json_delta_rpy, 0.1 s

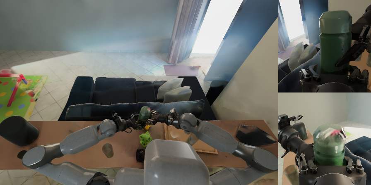R 426 56 308, 23 90 -37, 94 -30 -15, 68. L 432 40 264, 55 -73 -41, -80 -60 0, 84. Camera -48 57 1104, 66 3 -75, 8 -100 3

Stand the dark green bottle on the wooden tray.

{"right": {"position": {"x": 0.0, "y": -0.3, "z": -0.5}, "grip": 0.30}, "left": {"position": {"x": 0.3, "y": 0.3, "z": 0.1}, "rotation": {"roll": 0.2, "pitch": -0.1, "yaw": 0.0}, "grip": 1.00}}
